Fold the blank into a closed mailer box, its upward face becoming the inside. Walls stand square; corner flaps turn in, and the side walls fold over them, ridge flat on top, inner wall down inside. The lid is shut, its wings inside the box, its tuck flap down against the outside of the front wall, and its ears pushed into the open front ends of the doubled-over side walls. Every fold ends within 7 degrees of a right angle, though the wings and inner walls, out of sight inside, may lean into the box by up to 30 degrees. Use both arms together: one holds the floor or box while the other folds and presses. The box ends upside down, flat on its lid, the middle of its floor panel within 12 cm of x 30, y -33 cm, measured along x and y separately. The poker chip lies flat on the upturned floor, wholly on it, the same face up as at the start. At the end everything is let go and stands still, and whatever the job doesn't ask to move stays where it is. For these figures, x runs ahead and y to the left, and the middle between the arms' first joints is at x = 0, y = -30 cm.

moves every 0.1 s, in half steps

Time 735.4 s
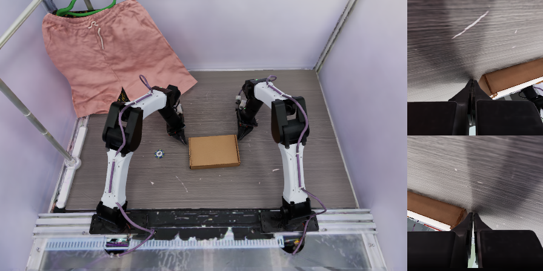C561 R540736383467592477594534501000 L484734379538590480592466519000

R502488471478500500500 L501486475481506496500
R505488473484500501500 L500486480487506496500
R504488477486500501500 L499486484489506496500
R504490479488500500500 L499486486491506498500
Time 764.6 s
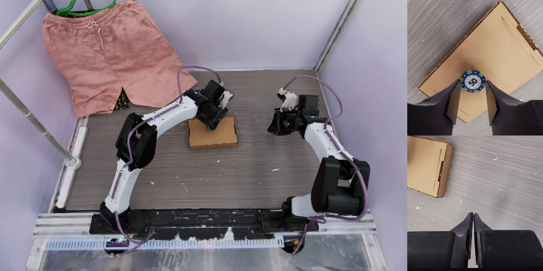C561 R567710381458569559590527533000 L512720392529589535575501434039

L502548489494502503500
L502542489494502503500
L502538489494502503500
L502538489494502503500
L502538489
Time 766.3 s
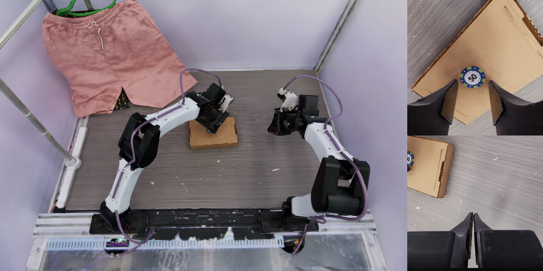C561 R567710381458569559590527533000 L511724390527591532575501434048

L440412483513482491500
L442416487512482489500
L440418494518476486500
L432430505522472486500
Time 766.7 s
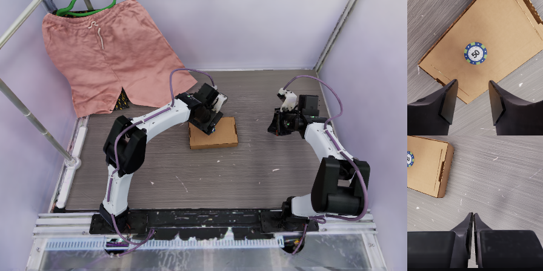C561 R567710381458569559590527533000 L504717384527590535577501437048

L409448495520466488500
L431448501518472488500
L436438508522470486500
L441438510524472485500
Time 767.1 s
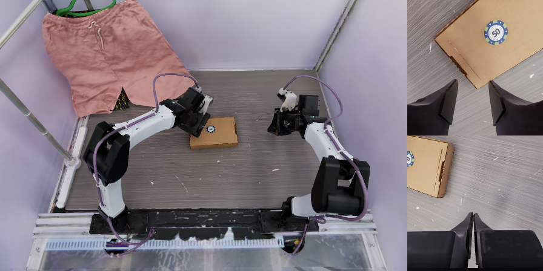C561 R567710381458569559590527533000 L493714381525587542584502445048

L429448500520470488500
L438450504518474488500
L451450510518476488500
L459456510517480491500
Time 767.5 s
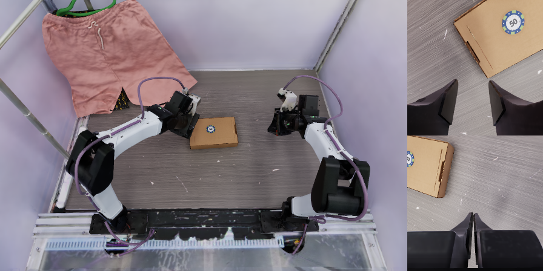C561 R567710381458569559590527533000 L485711379523584549588502453048

L460462506515480491500
L463462507513482491500
L465462509513482491500
L471464510513484493500
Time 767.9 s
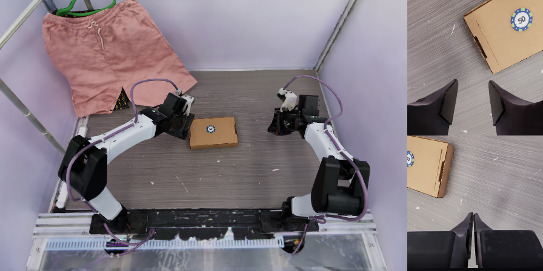C561 R567710381458569559590527533000 L481710378522583552590502457048

L473466509511486494500
L473468507511486494500
L471468508511486494500
L473468507511486494500
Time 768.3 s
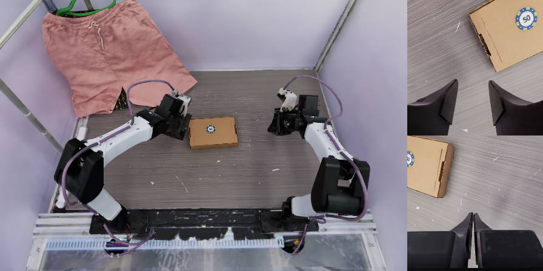C561 R567710381458569559590527533000 L479709377522582553591502460048

L480468510511488494500
L484470511509490494500
L486472511509490494500
L486474511507490496500
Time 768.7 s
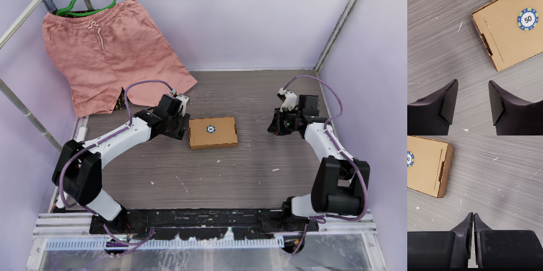C561 R567710381458569559590527533000 L478709377521581554592502461048

L488474511507490496500
L488472511507490496500
L490474510507492496500
L493480507506494497500
